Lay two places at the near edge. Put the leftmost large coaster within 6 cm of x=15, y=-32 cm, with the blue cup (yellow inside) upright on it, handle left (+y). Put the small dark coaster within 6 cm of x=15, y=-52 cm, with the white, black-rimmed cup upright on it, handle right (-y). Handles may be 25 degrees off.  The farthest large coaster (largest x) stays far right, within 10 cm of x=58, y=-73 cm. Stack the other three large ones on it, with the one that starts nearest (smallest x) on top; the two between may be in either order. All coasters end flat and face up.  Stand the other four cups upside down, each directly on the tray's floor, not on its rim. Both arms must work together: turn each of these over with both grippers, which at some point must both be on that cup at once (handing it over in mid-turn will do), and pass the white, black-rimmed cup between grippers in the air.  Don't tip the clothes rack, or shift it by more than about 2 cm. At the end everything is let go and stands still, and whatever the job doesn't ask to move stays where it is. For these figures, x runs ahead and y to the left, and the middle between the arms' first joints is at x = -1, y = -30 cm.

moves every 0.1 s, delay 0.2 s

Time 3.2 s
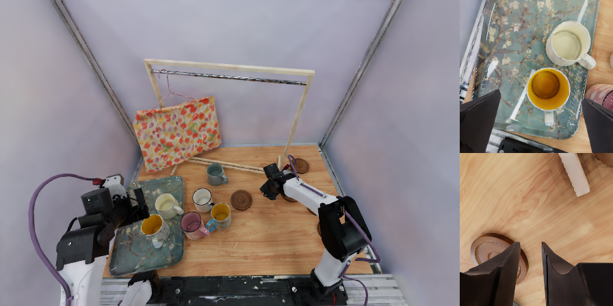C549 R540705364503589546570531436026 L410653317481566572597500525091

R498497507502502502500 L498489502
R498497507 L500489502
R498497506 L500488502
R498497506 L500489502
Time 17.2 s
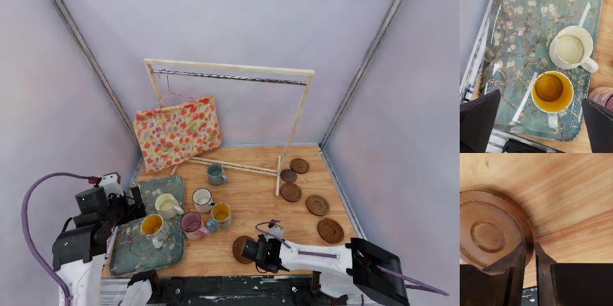C549 R523715298499591542587522455011 L409650317480565574597501525091

R469499509504502513490
R470498508503502513490
R470498508503502513490
R470498508503502513490
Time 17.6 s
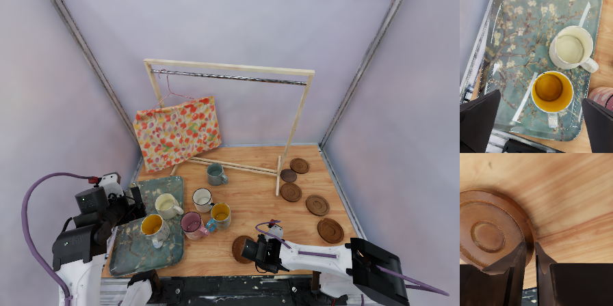C549 R523715298499590543586523455011 L409650317480565574597501525091

R470498508503502513490
R470499508503502513490
R470499508503502513490
R470498508503502513490
R470498508503502513490
R470498508503502513490
R470498508503502513490
R470498508503502513490
R500500500500500500490
hold
R498500501
R497500501
R497500501
R497500501
R497500501
R497500501
R497500501
R497500501
R497500501
R497500501
R497500501500500501519
R497500501500500501519
R497500501500500501517
R491498503501500504500
R490498503501500504500
R490498503501500504500
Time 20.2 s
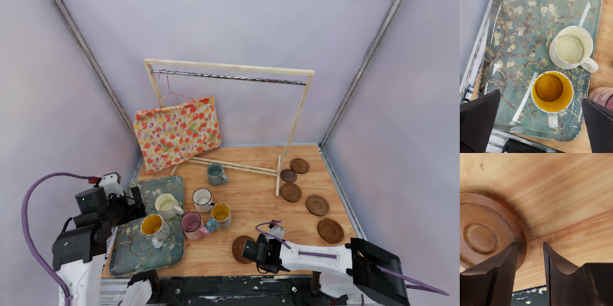C549 R524715298501591542587520455029 L409650317480565573597501525091

R490498503501500504500
R490498503501500504500
R491498503501500504500
R485488505502500506500
R480478507503501508500
R480471507503501508500
R480463508503501509500
R486454512503500508500
R494447516503500508500
R504449523503499506500
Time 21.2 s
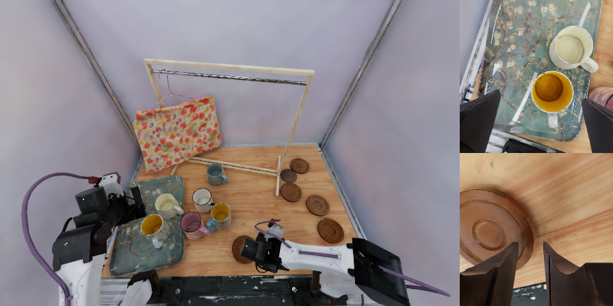C549 R523712298500590543587521456029 L409650317480565573597501525091

R512454528502498505500
R510465522501497503500
R511471524500495503500
R510472527501494504500
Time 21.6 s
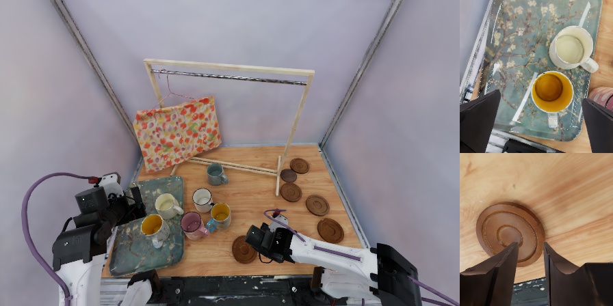C549 R527702306499589545585524454029 L409650317480565573597501525091

R513471534502493506500
R513471539503493507500
R511471540504491507500
R509472542504490507500
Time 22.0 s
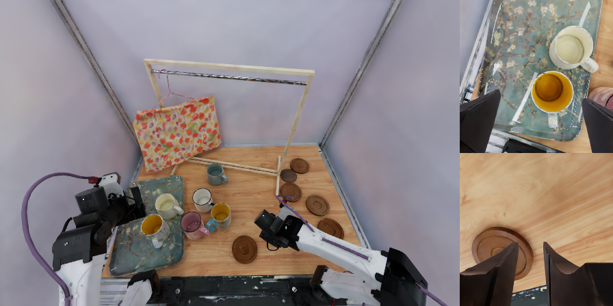C549 R536700313503591542586518453029 L409650317480565573597501525091

R500474536506490508500
R500476538506490508500
R503477541506491507500
R508476548506492507500
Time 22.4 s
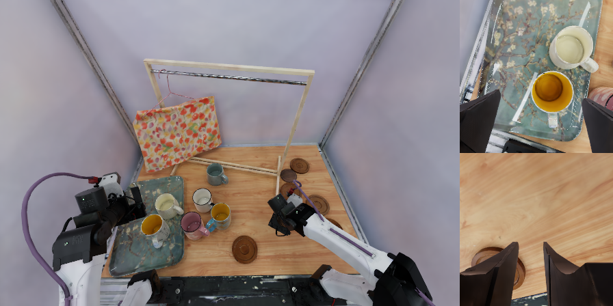C549 R544698322503592539588517455029 L409650317480565573597501525091

R503475543508493507500
R502476543508492507500
R504477544508492507500
R510477552508492507500
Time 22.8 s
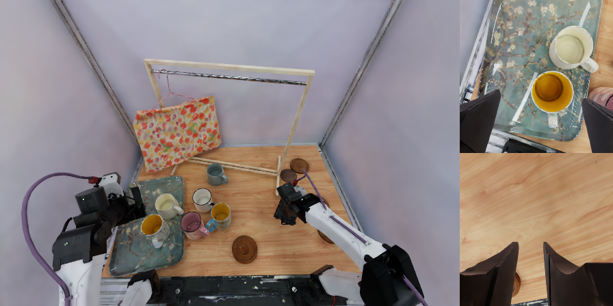C549 R551698331502593536589515457029 L409650317480565573597501525091

R506478545509494507500
R506478545510493507500
R507478547510492507500
R512477555510493506500
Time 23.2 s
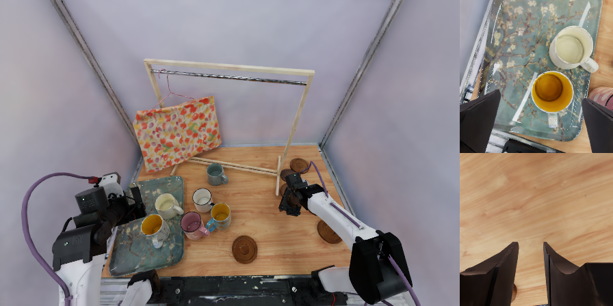C549 R557698339500594534590515459029 L409650317480565573597501525091

R508477548510495506500
R507477547511494505500
R509477548510493505500
R514477555510493505500
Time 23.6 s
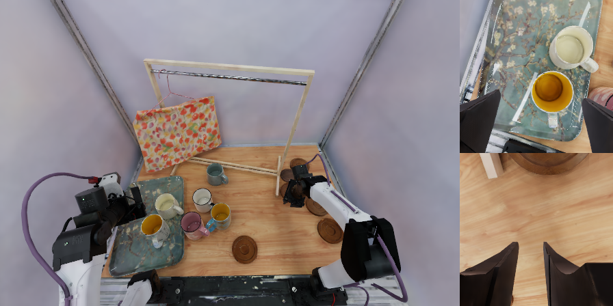C549 R563699349497594533591516461029 L409650317480565573597501525091

R512478547510495505500
R512480543509495505500
R512480544509494505500
R516479553509494505500
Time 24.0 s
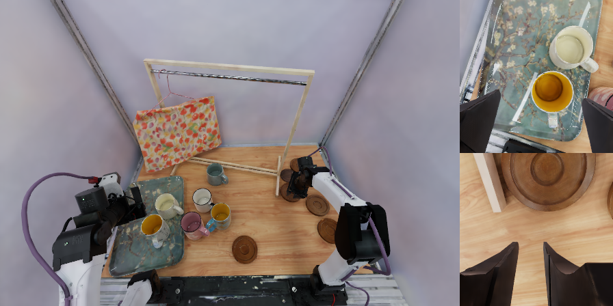C549 R569699359495594534592518464029 L409650317480565573597501525091

R512480544509495504500
R513481541508495504500
R512481541508494504500
R516480550508494504500
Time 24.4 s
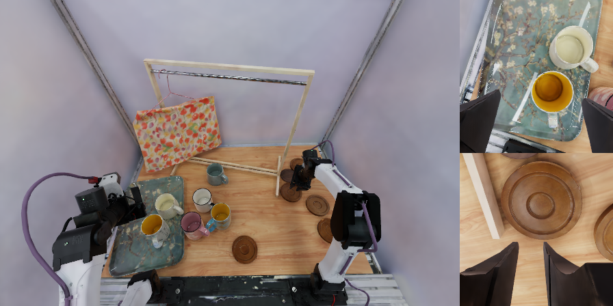C549 R575700369493594534592519466029 L409650317480565573597501525091

R513481542508495504500
R514485539507496504500
R512486536507495504500
R513486541508495504500
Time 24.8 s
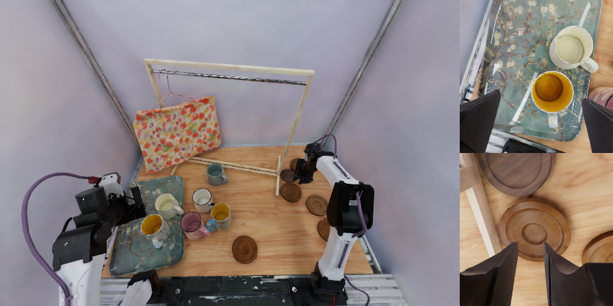C549 R580701379492594534593519469029 L409650317480565573597501525091

R509486536508496504500
R507488528507497504500
R503488524507497504500
R501488523508497504500
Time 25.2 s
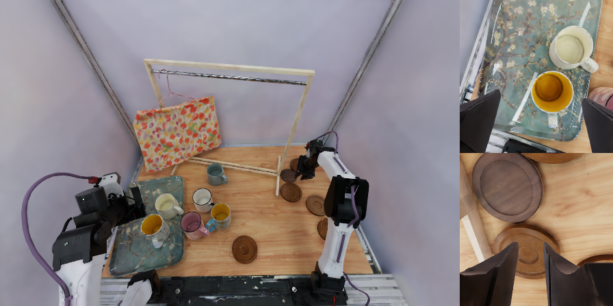C549 R585704387490594533594520472029 L409650317480565573597501525091

R500488523509497504500
R500487522509498503500
R501484524510498503500
R501483527510499503500
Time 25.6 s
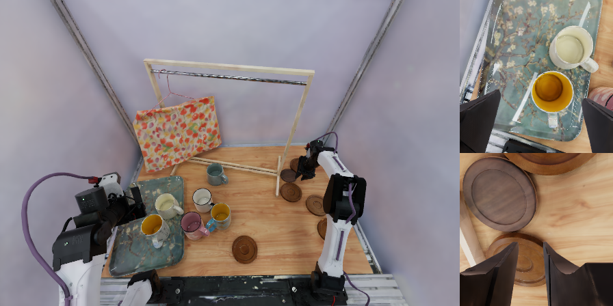C549 R587708388489594531594520473029 L409650317480565573597501525091

R501483528511499503500
R501483526511499503500
R500482523510499503500
R499479523511499503500
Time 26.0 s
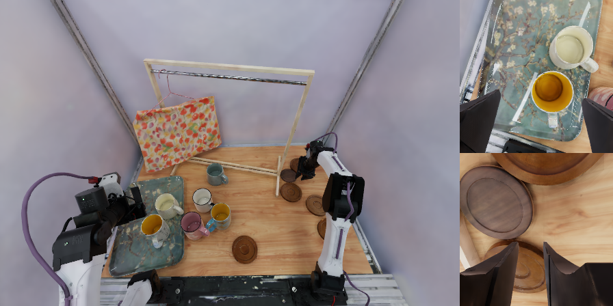C549 R588710390489594531594520473029 L409650317480565573597501525091

R498478523511499503500
R498477522511499503500
R498477522511499503500
R498477522511499503500
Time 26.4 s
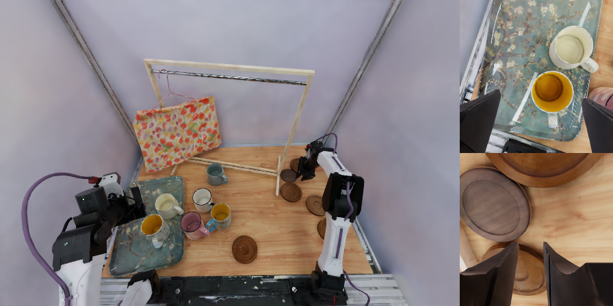C549 R588711390488595530594520473029 L409650317480565573597501525091

R498479521510499502500
R498484514507499501500
R498490507504500501500
R498495502
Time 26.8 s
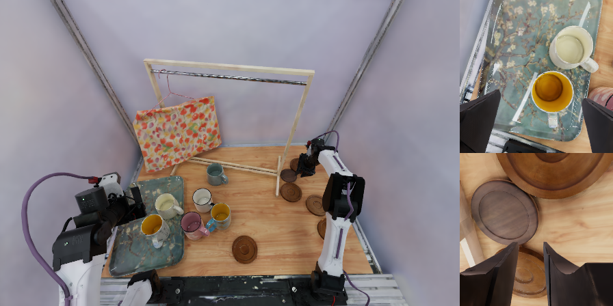C549 R588707394486592537594524475029 L409650317480565573597501525091

R499496500
R500497499
R500497499
R500497499
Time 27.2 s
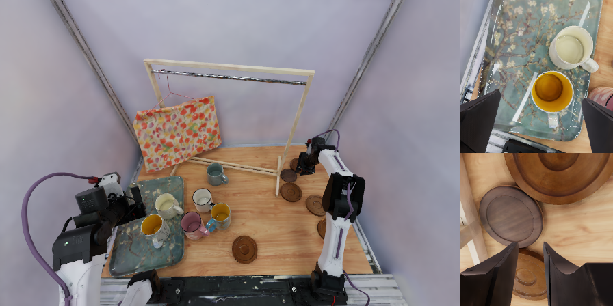C549 R587706396485591539594525476029 L409650317480565573597501525091

R500497499
R500497499
R501497499
R500498499
R500498499
R500498499
R501498499
R500507499500500499496
R499516499
R499518499
R500522498
R501521500
R501522500
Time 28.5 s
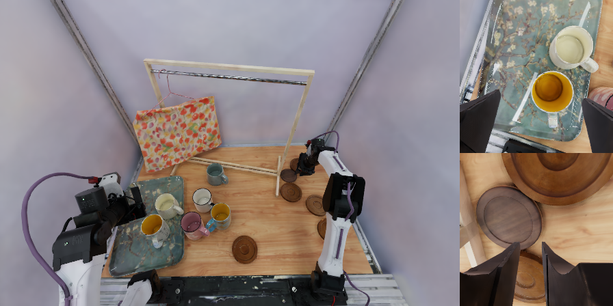C549 R587708395485591539594526476026 L409650317480565573597501525091

R501518500
R501518500
R500520498
R500521497497500499500
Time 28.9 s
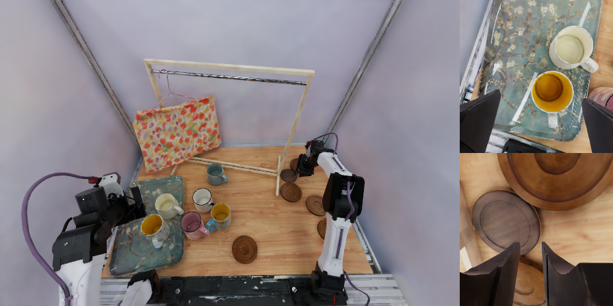C549 R587710396485590541594526477026 L409650317480565573597501525091

R500522496496500499500
R500522497497500499500
R500524496497500499500
R500526496496500500500
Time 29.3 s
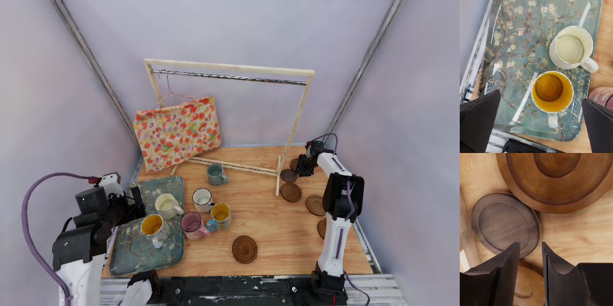C549 R587711396486590542594526477026 L409650317480565573597501525091

R500524495496500500500
R500521497496500500500
R500521496496500500500
R500521495496500500500
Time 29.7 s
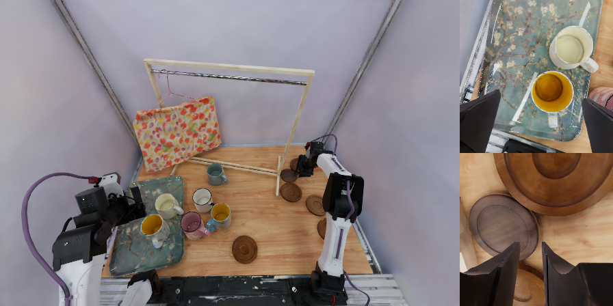C549 R587712397486590542594526477026 L409650317480565573597501525091

R500521495496500500500
R500522495495500500500
R499520495495500500500
R500518495496500500500
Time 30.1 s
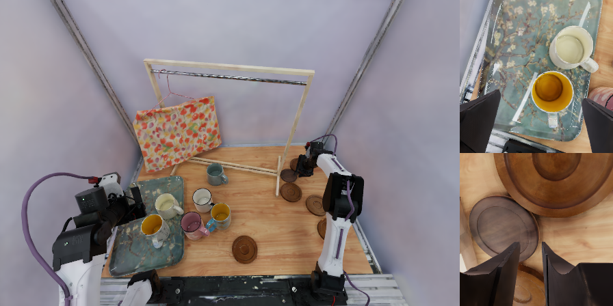C549 R588712397486589543594526477026 L409650317480565573597501525091

R500512496497500500500
R500505498
R500505498
R500505498
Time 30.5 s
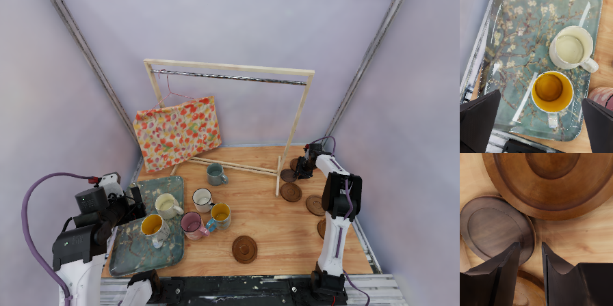C549 R588716396486590540594525476026 L409650317480565573597501525091

R500505498
R500505498
R500505498
R500505498
R500506498
R500505498
R500505498
R500505498499500499474
R500505498499500499474
R500505498498500499485
R500506496498500499489
R500506496498500499489
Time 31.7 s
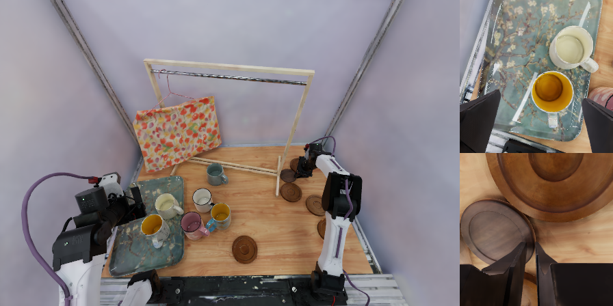C549 R587716396485590541594527477012 L409650317480565573597501525091

R500505496498500499489
R500505496
R500505496
R500505496
R500505496
R500505496
R500505496
R500505496
R500505496
R500505496
R500505496
R500505496
R500505496
R500505496
R502484504503500498490
R503464512508500497490
R503458511507500497490
R503452510507500497490
R502443507507499498490
R499435505508497499490
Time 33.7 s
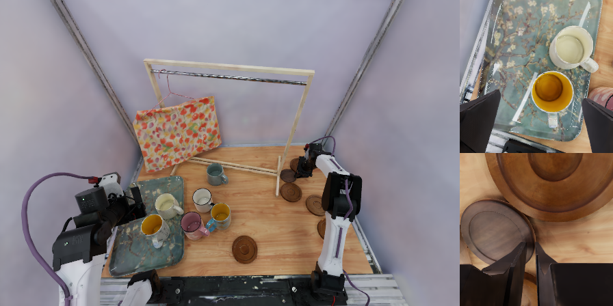C549 R588715396486590540594525476012 L409650317480565573597501525091

R497431494508494500490
R495427485509491500490
R495431489510492500490
R493436480509490501490
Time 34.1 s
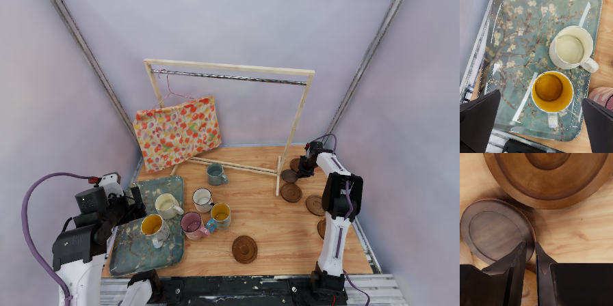C549 R588712394488592537594522476012 L409650317480565573597501525091

R491446472507487501490
R489456466505487502490
R487458463505486503490
R487457464507486503490
